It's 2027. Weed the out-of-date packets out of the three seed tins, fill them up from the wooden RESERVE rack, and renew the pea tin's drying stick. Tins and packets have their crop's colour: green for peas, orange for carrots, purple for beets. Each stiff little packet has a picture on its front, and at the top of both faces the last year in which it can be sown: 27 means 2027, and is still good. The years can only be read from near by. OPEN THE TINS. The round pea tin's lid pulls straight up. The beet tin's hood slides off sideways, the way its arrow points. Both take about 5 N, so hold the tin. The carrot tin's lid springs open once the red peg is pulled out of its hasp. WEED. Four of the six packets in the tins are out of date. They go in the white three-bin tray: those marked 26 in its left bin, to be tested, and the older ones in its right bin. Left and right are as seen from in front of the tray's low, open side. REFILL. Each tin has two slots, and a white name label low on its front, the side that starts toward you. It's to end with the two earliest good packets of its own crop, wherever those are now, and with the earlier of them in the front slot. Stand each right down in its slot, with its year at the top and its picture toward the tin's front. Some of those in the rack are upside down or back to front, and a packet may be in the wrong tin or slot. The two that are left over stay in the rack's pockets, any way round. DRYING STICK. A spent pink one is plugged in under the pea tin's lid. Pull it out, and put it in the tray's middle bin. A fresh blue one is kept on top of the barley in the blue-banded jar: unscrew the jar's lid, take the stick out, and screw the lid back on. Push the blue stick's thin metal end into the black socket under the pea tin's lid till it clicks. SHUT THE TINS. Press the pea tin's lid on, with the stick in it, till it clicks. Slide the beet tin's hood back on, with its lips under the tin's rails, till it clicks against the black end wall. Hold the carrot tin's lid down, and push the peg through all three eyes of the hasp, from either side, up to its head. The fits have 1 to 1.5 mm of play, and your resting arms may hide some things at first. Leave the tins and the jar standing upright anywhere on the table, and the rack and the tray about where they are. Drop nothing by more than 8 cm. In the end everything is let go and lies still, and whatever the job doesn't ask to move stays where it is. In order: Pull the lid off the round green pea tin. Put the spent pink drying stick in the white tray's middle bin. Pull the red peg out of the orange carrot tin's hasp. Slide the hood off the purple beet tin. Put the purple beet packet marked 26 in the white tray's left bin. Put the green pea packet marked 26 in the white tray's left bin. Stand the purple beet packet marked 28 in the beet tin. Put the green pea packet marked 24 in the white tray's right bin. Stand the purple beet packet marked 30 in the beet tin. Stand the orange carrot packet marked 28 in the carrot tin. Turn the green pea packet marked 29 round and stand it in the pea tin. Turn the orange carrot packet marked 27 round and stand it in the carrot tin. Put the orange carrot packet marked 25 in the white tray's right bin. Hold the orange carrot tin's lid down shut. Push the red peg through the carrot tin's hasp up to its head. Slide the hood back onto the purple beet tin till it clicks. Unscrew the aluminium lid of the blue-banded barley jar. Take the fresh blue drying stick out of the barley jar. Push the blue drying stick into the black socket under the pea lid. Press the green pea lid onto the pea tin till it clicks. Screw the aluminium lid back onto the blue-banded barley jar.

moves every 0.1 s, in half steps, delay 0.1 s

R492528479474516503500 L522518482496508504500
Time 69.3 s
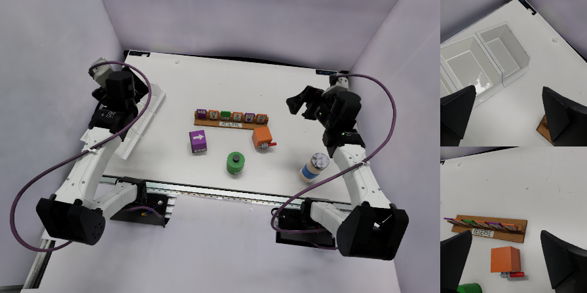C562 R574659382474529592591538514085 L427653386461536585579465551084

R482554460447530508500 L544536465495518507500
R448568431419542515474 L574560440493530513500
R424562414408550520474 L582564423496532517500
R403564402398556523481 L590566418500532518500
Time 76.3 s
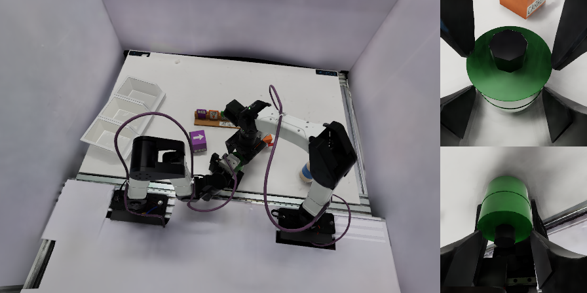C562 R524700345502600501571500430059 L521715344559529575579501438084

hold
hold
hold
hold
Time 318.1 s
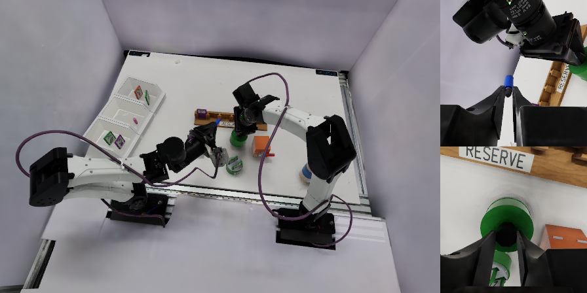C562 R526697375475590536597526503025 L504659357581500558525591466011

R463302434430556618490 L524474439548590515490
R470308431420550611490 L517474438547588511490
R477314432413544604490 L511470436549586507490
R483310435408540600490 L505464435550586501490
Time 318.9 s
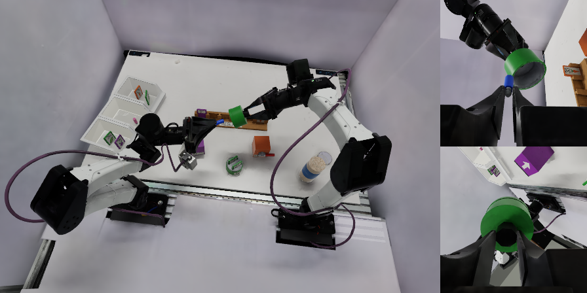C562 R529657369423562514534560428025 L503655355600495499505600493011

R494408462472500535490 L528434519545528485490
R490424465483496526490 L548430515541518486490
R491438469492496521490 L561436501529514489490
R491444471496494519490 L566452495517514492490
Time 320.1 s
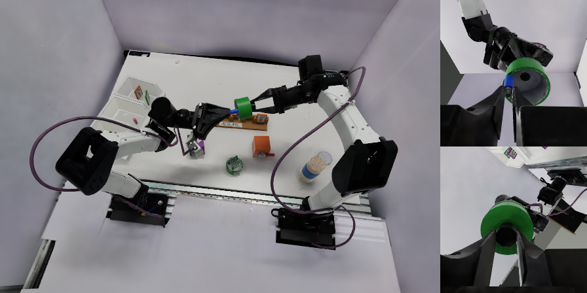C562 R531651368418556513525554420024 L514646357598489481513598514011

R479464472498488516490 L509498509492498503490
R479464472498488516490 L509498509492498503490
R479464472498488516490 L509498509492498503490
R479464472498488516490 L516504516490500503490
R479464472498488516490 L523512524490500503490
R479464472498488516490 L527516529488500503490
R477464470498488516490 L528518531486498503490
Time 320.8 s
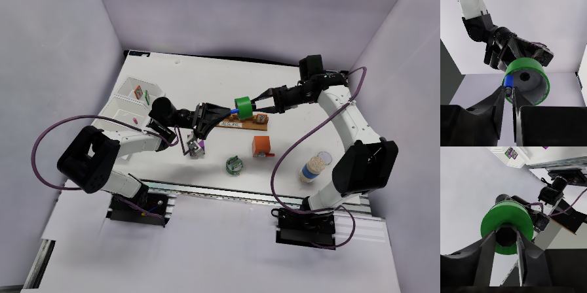C562 R532650369419556514523554419024 L515646358597489480515598516011

R472464469498486516490 L525522529483498506490
R470464465498484516490 L523520528481498506490
R468464465498484516490 L527520529479498508490
R466464463498484516490 L531520531479496508490
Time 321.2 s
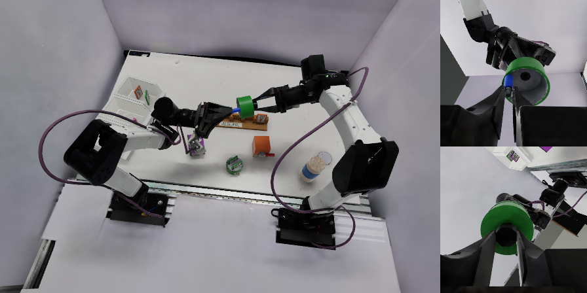C562 R533651369419557516523554419024 L516647359597487479517597519011

R466462461498484516490 L533520531477496509490
R463462460498482516490 L533520531477496509490
R461462458498482518490 L531520529477496509490
R459460458498480518490 L529520527477494509490
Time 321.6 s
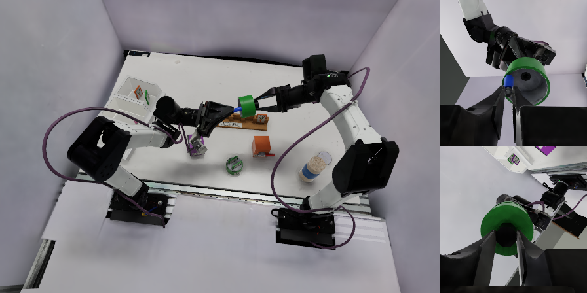C562 R534651370420558517522554419024 L517647360597487478517597519011

R457460456498480520490 L525520525477494511490
R457460456498480520490 L525520525475494511490
R457460456498480520490 L525520525475494511490
R457460456498480520490 L525520525475494511490
R457460456498480520490 L523520526475494511490
R457460456498480520490 L523522526475494511490
R457460456498480520490 L512514517475494511490
R457460454498480520490 L499508508473496511490
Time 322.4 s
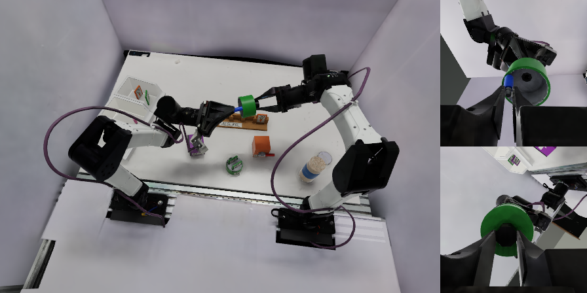C562 R534651370420558517522554419024 L517647360597487478517597519011

R457460456498480520490 L493510507475500511490
R474466469500486516490 L484500502483506506490
R497480490499496510490 L486510518490506501490
R502490498 L488526536490504501490
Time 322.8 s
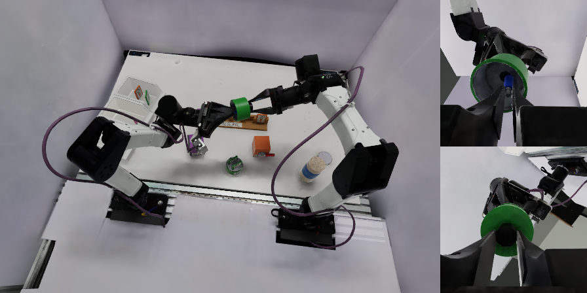C562 R528647364415552509526556421024 L517648360597489477514598512011

R504494500 L494528537490502501490
R502494498 L495524533487498505490
R497492494 L497514526483498506490
R495492492498496504490 L497514525481496508490
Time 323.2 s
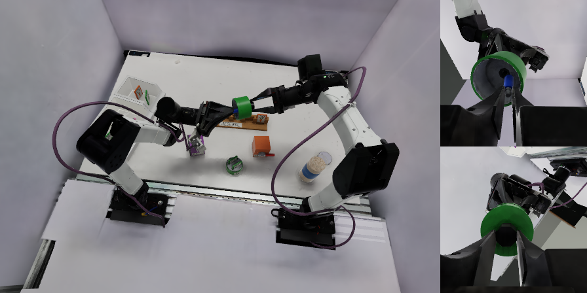C562 R529647365415552511524555420024 L517650361596487475517597516011

R495492492498496504490 L497514525481496508490
R495494494 L499516524481496508490
R495494494 L499516524483496508490
R495494494 L498514522485496508490
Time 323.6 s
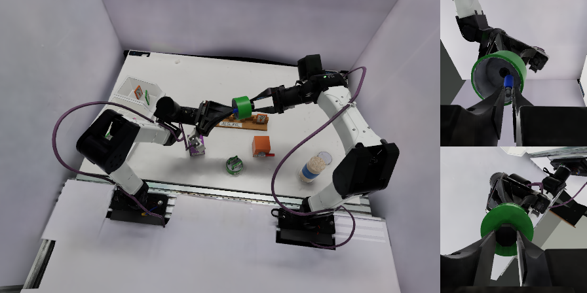C562 R529647365415552511524555420024 L516649361596487474517598514011

R495494494 L500516520487496505490
R495494494 L502516518487494505490
R495494494 L502516516489494505490
R497494494 L502516516490494503490
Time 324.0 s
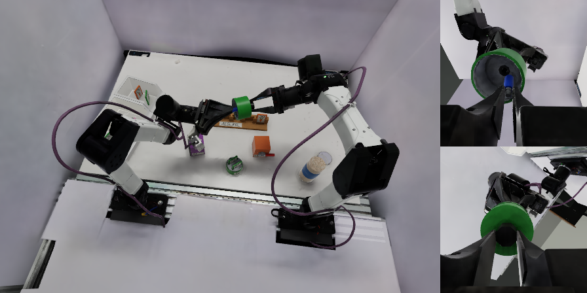C562 R529647365415552510524555420024 L516650362596488474516598512011

R498494496 L502514514490494503490
R498496496 L501514512492494503490
R496496496 L502514514492494503490
R498496498 L501512512492494503490
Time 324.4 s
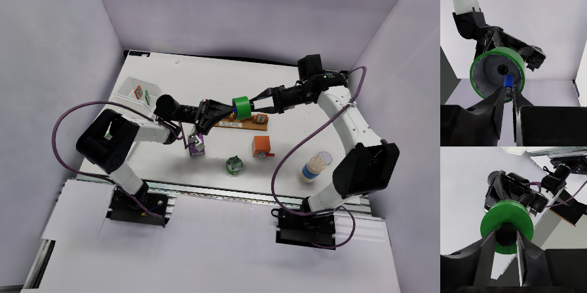C562 R529646365415552510524555420024 L516650362596488474515598511011

R498498498 L501512512492494503490
R498496498 L501512512494494503490
R498498500 L499510512494494501490
L499508510496496500490
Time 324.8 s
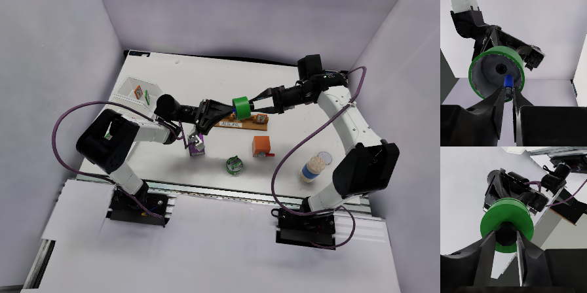C562 R529646365415552509524554420024 L516650363596488474515598510011

L499508510496496500490
L501508510496496500490
L501506508
L502504504
R500508504
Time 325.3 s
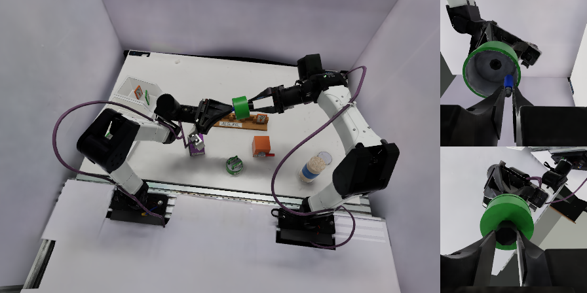C562 R528645364414550508524555420024 L516651364596489476514599509011

R502508504
R502508504
R502506504
R500506504
R500506504
R502506504
R502506504 L497492490
R500506504 L490486483
R500506504 L475488473492502503490
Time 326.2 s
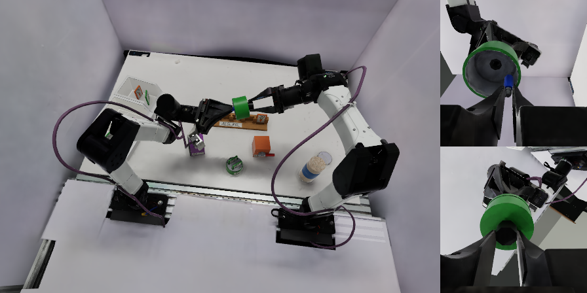C562 R528645364414550508524555420024 L516651364597489477514599508011

R502506504 L460490462487506505490
R505508506 L437492461479504508490
R509510511502504496490 L421496462473504509490
R509512511501506494490 L416500471467498512490
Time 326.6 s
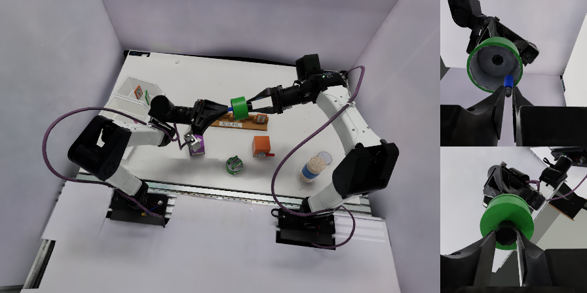C562 R527644363413548506525556421024 L509650363598489481511599496011

R509512511501506494490 L419500481463494512490
R511564531511520457490 L420484501452478505490
R513610549520532423490 L414474523442460500490
R510648555531540394490 L406472538431446493490
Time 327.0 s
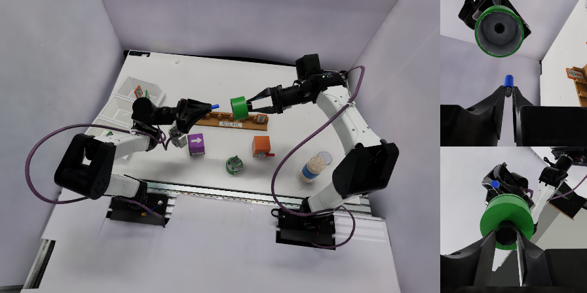C562 R527648364417555509528556422024 L495650368599490502510595470011

R508660553535542380490 L402472547426440488490
R507656548537538377490 L399472551425438480490
R509644549539536381490 L397466555427438474490
R496642541532530386490 L405446551442442470490
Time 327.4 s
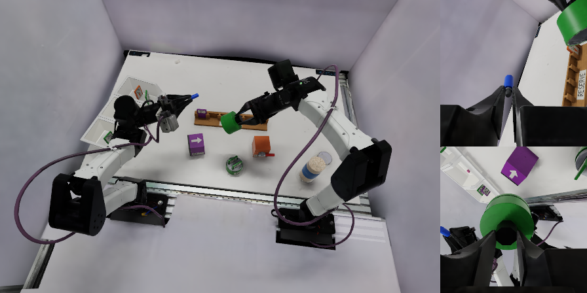C562 R520667363453585522551547428024 L479649378591493542533574442011

R482644534524526389490 L414428541459448470490
R479628528521520399490 L438428523479466476490
R490610521518516406490 L459428510494478483490
R509588523519516417490 L484436498507494491490
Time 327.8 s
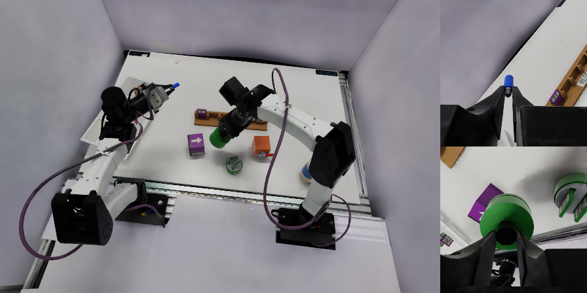C562 R508689361492597525568524430024 L465647386574498568558552438011

R517568526518514426490 L503436488518504496490
R518560522517510438490 L510432483526510499490
R518558518514506446490 L514430480530512501490
R528552517513506456490 L516428480532514503490
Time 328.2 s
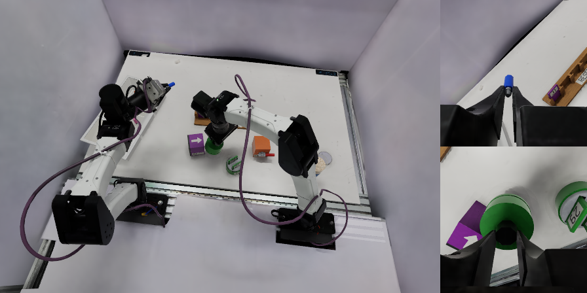C562 R502700362514596526571508430024 L464648387571501571562546437011

R532548519514506466490 L516426480532514503490
R537528522515506472490 L516428480532514503490
R537514524518506478490 L514436482530512503490
R537512522518504478490 L513454487525510503490
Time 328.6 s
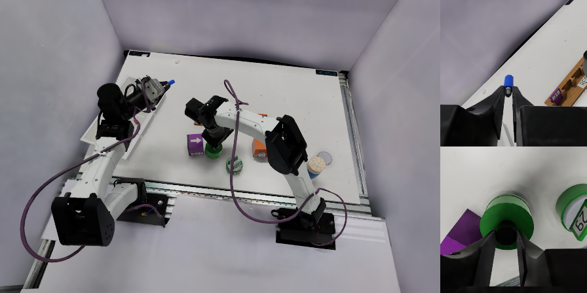C562 R502704361519595524571503430024 L464642386572496569561550439011

R537510522518504478490 L507472493516506502490
R537510522518504478490 L504484498510504503490
R537510522518504478490 L500492502506500501490
R534510520516504478490 L498498502
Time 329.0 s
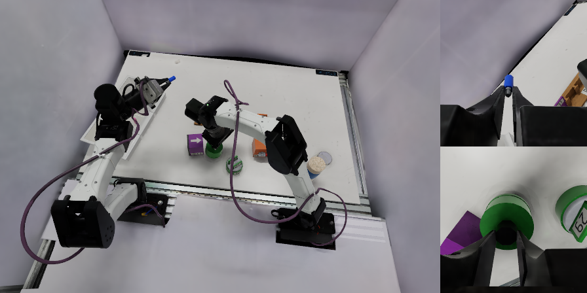C562 R503705362521594526571503429024 L466638384575492566558555440011

R528506519514502482490 L498504504
R522504518510502485490 L498506504
R518500514509500489490 L498508504
R511498511507500493490 L498508502
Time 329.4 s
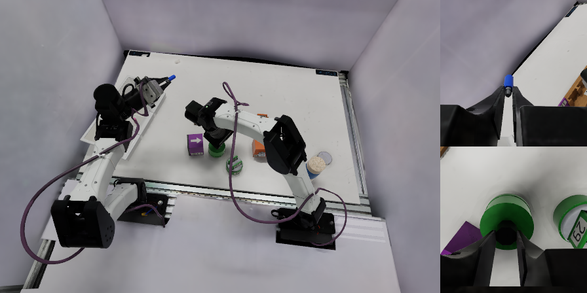C562 R505706363527592529570502429024 L466637384575491566558556441011

R507496507 L498508502
R504496502 L498508502
L498508502
L498508502
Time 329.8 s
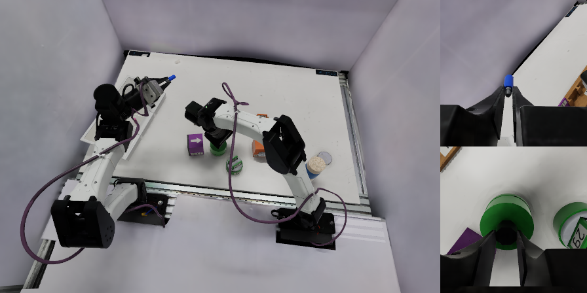C562 R506706365529590532570503429024 L466637384575491566558556441011

R500496498 L498508502
R498496498 L500508502
R498496498 L500508502
R498496498 L500508500
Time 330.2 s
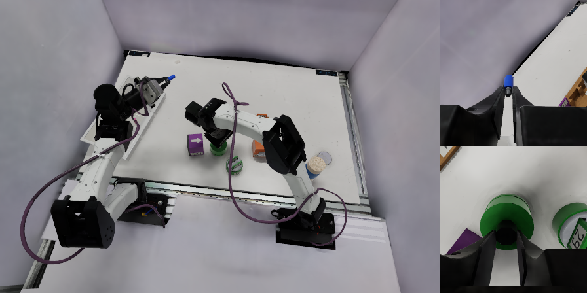C562 R506706364529590532570502429024 L465637385574491566559556442011

R498496498 L500508500
R498496498 L502506500
R498496498 L502506500
R498496498 L500504500
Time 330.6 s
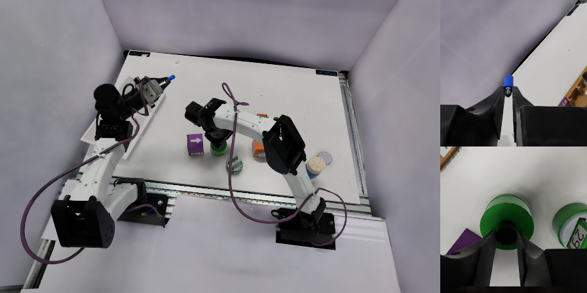C562 R506706364529590532570502429024 L465638385574491567559556441011

R498496498
R498496498
R498496498498500500519
R498496498498500500519
R498496498498500500518
R496496500
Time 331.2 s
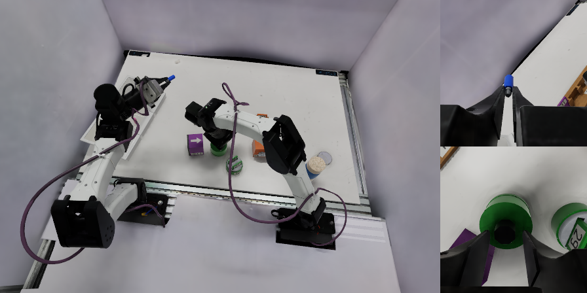C562 R507706364530590531570501429042 L465638385574492567559556441011

R496460500 L524500501477506474490
R498424500 L548498501456510448490
R498400504497494526500 L582494499431522423490
R505396506493488549500 L602484495422528408490
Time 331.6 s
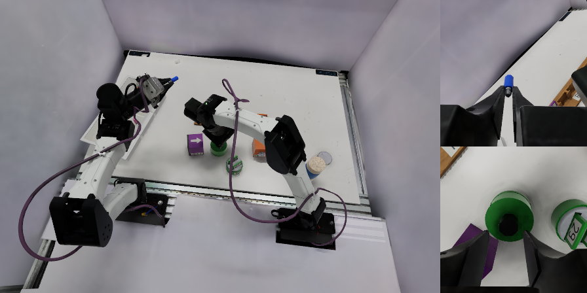C562 R505698365526591532570505429042 L471640384576491564562537431011

R523384504485484584483 L608480496417532406490
R524366518482486617483 L610470494420534408490
R528358531482488631487 L610462490422536412490
R520354538486486634500 L608456490424536416490
